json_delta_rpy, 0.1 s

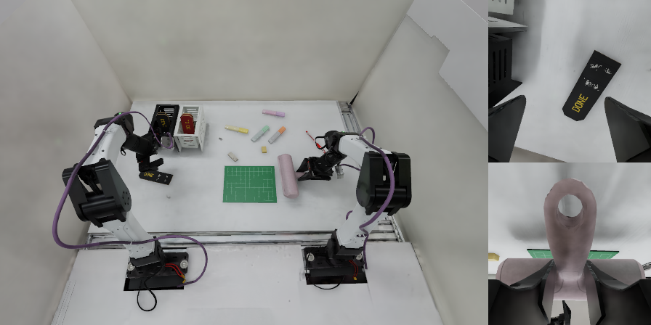R 306 -236 53, -1 34 -94, -100 -2 0, 29. L 378 341 113, 22 -42 -88, -97 -15 -17, 88. Camera -110 19 852, 52 -3 -85, -4 -100 0

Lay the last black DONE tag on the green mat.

{"right": {"grip": 0.00}, "left": {"position": {"x": -1.0, "y": 1.6, "z": -4.0}, "rotation": {"roll": 0.5, "pitch": 0.7, "yaw": -1.7}, "grip": 1.00}}
